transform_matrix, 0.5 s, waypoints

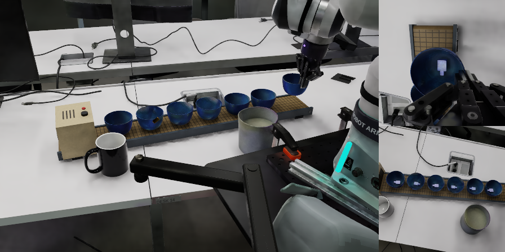R 473 -198 146, 17 -1 -98, -98 7 -17, 4. Camera -384 528 667, 79 -30 -54, -36 -93 0
matrix: -0.068 -0.983 0.172 0.473 -0.998 0.068 -0.009 -0.198 -0.003 -0.173 -0.985 0.146; gripper: 0.004

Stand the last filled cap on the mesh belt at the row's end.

matrix: -0.065 -0.983 0.171 0.510 -0.998 0.064 -0.012 -0.209 0.001 -0.171 -0.985 0.102; gripper: 0.000
